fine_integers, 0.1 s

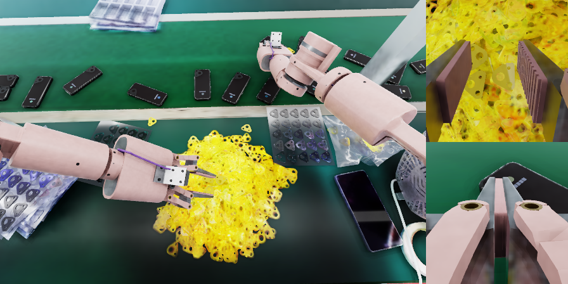R 766 -308 22, 89 -7 -45, -8 -100 -1, 0. L 306 -115 75, 4 -65 -76, -97 17 -19, 32. Camera 195 -128 497, 44 0 -90, -3 -100 -1
76617,-30840,2152,26451,-1164,16292,0,30618,-11468,7507,16229,-20659,7895,3179

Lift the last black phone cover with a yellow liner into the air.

76477,-31008,3021,26459,-1208,16196,0,30620,-11456,7497,16225,-20664,7896,3330
